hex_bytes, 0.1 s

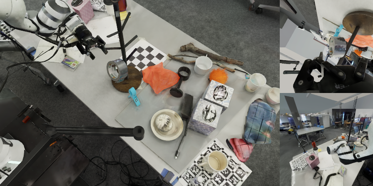R -195 829 624, 63 31 -71, 56 45 70, 87. Camera 1018, 0 89 45, 100 1 0

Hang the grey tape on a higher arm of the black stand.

800800800800812802002
